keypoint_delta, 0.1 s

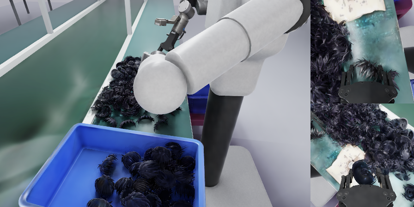R 33 421 991, -48 79 -39, -64 -1 77, 57. L 35 518 729, 12 88 45, 97 0 -26, 61. Camera 537, 0 58 81, 100 0 0

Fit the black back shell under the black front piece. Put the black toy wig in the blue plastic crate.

R494494490518508505516508485 L500471500495500501507500498
